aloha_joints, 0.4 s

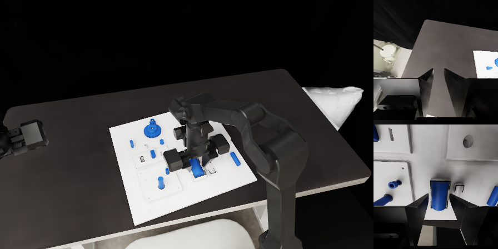R joints 19 109 76 -57 0 10, 325 -139 36, -1 0 -100, 16 -99 0, 43. L joints 10 82 74 -45 -1 -2, 370 318 201, 58 12 -81, 21 -98 1, 22. Camera -122 -4 708, 67 -16 -72, -23 -97 0
[0.176, 1.436, 1.285, -0.791, -0.016, -0.037, 0.25, 0.330, 1.910, 1.325, -0.994, 0.002, 0.167, 0.50]

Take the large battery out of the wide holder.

[0.176, 1.436, 1.285, -0.791, -0.016, -0.037, 0.26, 0.330, 1.897, 1.362, -1.046, 0.002, 0.167, 0.57]
